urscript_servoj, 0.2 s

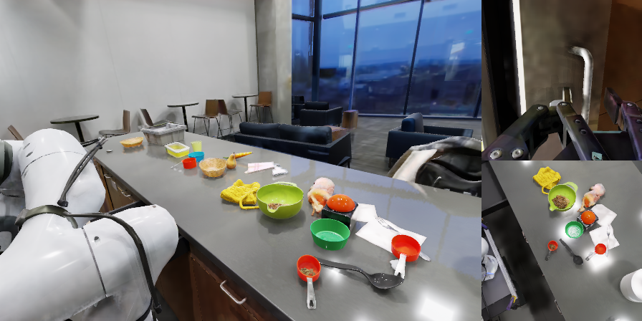R joints 87 60 23 -91 -76 94 63, 33 591 -101, 86 -3 -50, -50 1 -86, 41. Camera -22 -364 526, 64 69 -33, 72 -70 -7
servoj([1.5248, 1.0524, 0.4034, -1.5956, -1.3245, 1.6413, 1.1025])
rq_move(138)

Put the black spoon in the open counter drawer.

servoj([1.5357, 1.0377, 0.4169, -1.5972, -1.3125, 1.6220, 1.0976])
rq_move(139)
